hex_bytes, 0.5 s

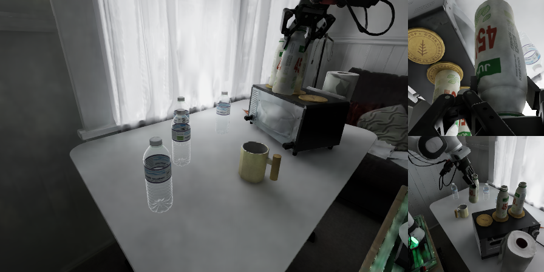R 279 16 668, -7 91 40, -100 -8 3, 56. Camera 399, 1 44 90, 100 -3 0

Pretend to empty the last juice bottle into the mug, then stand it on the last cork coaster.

68D55C7C581974E74CD14
